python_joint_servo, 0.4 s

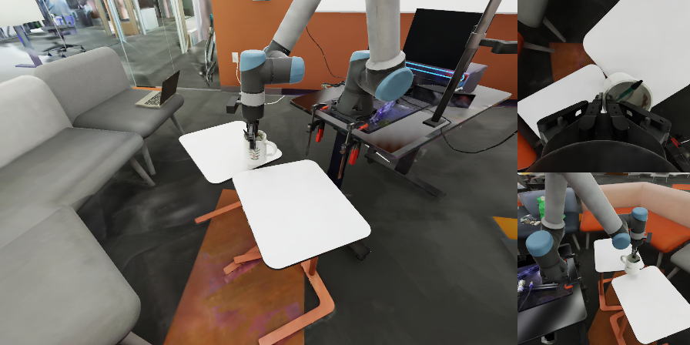R joints -202 -67 126 -150 -88 19, 494 -44 137, 4 3 -100, -65 -75 -4, 6. Camera 888 577 607, -43 -64 -63, -83 56 0
arm.servo_j([-3.524, -1.169, 2.194, -2.617, -1.535, 0.333])
arm.gripper.move(0.006)

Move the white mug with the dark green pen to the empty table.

arm.servo_j([-3.299, -1.136, 2.153, -2.624, -1.555, 0.557])
arm.gripper.move(0.000)
